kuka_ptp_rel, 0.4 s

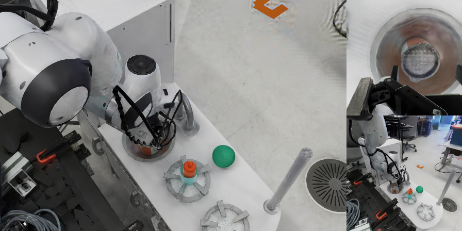R joints 14 73 3 -93 -9 166 -3, 558 186 30, -1 2 -100, -44 90 3, 83. Camera 290 -349 1124, 29 43 -86, 83 -56 0

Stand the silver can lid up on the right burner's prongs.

PTP_REL {A1 -0.33, A2 0.10, A3 0.21, A4 0.15, A5 -0.30, A6 -0.08, A7 0.24}
GRIP(83.7)
